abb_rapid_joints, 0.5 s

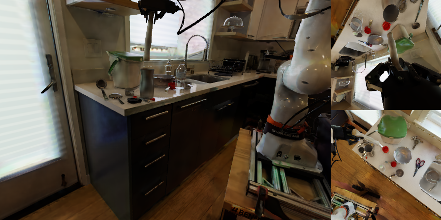R joints 9 -4 1 -102 -51 120 83, 662 -22 401, 52 -59 -62, 79 61 8, 32. Camera 139 747 270, 44 -83 -35, -87 -49 6
MoveAbsJ [9.2,-4.2,1.4,-102.3,-51.4,120.2,83.2], vmax, fine, tool0;
g_MoveTo 32.1;

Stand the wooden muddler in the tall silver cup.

MoveAbsJ [10.1,-2.3,2.6,-100.0,-54.7,118.0,80.3], vmax, fine, tool0;
g_MoveTo 0.0;
